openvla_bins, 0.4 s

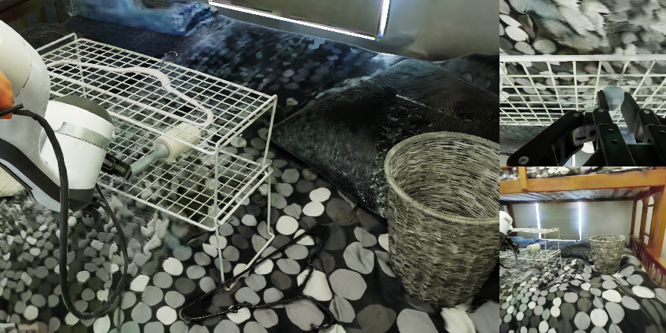R -271 12 1213, 32 30 90, -85 -34 42, 21. Camera 968, 0 -79 -62

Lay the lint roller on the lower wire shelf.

128 128 128 128 128 128 1
